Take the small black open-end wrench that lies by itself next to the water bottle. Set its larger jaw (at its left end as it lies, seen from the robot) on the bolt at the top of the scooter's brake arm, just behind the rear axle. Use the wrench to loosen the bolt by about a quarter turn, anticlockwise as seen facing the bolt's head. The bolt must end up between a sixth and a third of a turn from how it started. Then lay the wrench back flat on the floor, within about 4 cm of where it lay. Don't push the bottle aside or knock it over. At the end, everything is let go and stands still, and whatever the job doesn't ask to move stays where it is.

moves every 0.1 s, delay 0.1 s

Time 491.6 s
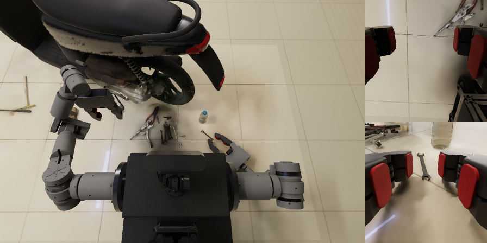C569 R562851349439528574578501563055e631752266 L393773362501600500600499501106e362710324

R503503498
R503503498500500500514
R502502499
hold
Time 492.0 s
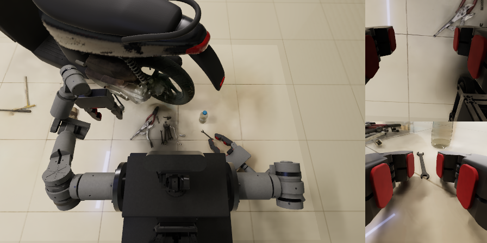C569 R563851349439528574577499564045e631751267 L393773362501600500600499501106e362710324

R502501498499501500513
R502501498
R501501499500500500508
R501501500500500500506
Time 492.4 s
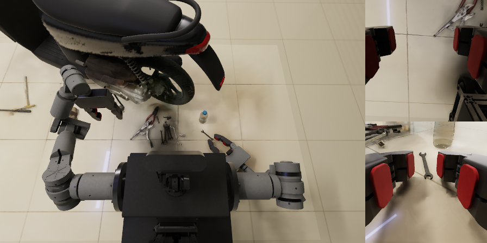C569 R562851348439528574577501564053e631751267 L393773362501600500600499501106e362710324

hold
R500500500500500500514
hold
hold
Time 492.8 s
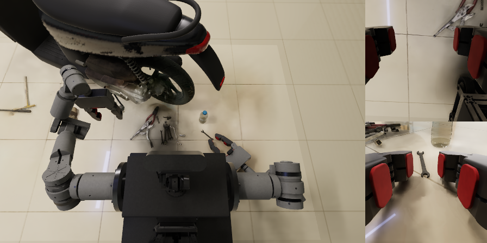C569 R563851348439529574577500563043e631752267 L393773362501600500600499501106e362710324

R500500500500500500514
hold
R500500500500500500505
R500500500500500500513
